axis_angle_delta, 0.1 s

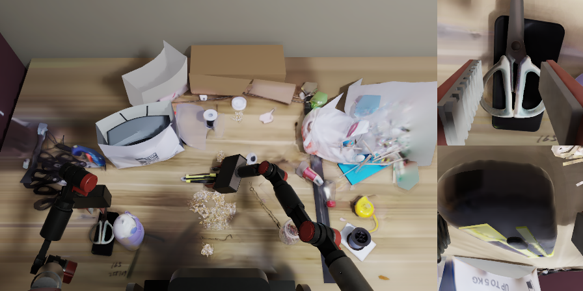R 549 35 15, 21 64 -74, -95 32 0, 70. L 384 444 96, -7 1 -100, 3 -100 -1, 33. Camera -25 -7 1328, 48 1 -88, 0 -100 -1

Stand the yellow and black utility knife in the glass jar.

right position: 0.0 0.0 0.0; gripper: 3.0
left position: 0.0 0.0 0.0; gripper: 3.4
